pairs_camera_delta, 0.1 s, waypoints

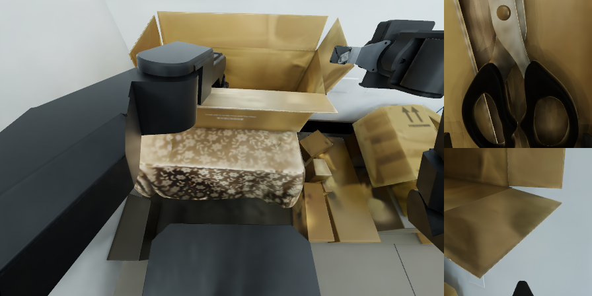R 296 -201 374, 7 -55 83, 4 -83 -55, 0. L -16 -169 719, 6 31 95, -22 93 -29, 79. Base. Camera 570, -1 -49 -87

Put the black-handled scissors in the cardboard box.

R: rotation rx=-0.3 ry=+0.5 rz=+0.1 | L: position x=-2 y=-1 z=+0 rotation rx=+0.1 ry=-0.2 rz=-0.5 grip=+3 | base forward=+0 left=+0 turn_left=+0.0
